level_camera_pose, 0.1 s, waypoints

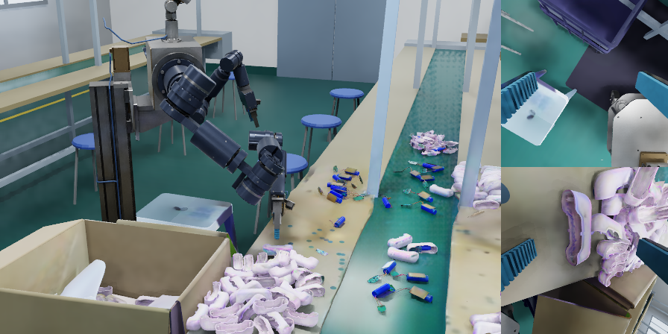R 81 788 1591, -3 71 -70, -3 -70 -71, 92. L 16 699 2516, 27 96 8, 23 2 -97, 91. Base. Camera 852, 0 34 94, 100 0 0
R520697648497571430497430429092 L504675879527596508523502403091 B500500500

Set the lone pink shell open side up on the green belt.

R520697648497572430497430428052 L504675879526596508523502403091
